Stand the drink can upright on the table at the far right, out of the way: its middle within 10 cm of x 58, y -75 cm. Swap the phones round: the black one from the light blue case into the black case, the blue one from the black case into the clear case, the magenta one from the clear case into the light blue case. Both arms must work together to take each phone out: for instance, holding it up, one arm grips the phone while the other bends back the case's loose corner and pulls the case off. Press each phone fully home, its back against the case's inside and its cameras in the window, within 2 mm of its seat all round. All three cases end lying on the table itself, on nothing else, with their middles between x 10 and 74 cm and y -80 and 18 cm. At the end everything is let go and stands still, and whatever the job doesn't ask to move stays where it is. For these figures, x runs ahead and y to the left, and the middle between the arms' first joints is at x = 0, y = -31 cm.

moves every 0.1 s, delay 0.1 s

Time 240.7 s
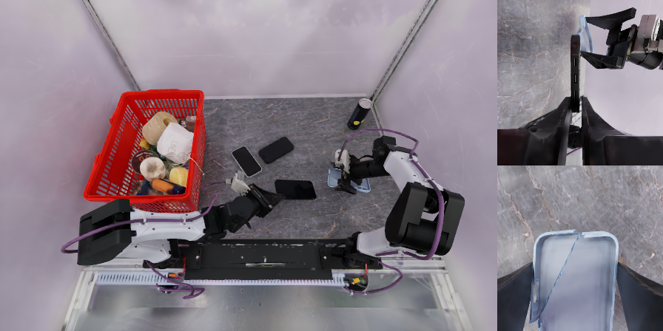C561 R581696344438575522523491597079 L525672318567529569534406507008

R516516499489499496490 L497504506500496500494
R511513498493499497490 L497505505499497500494
R508513499494500499490 L498506503
R507509501496500500490 L498505501
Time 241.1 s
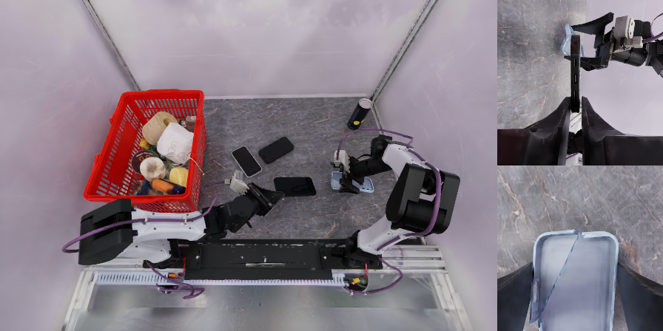C561 R585703344442581512521500598079 L525671320565527571532405508008

R505507502 L499503501
R503506502
R502505502
R501507501
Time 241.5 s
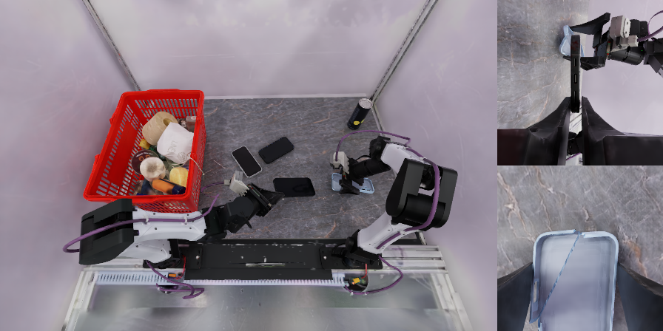C561 R587706345444582511520501598079 L524672320564528571532406509008

R500509498498501502490
R499511496497501502490
R499509494497501503490
R498506494496501503490
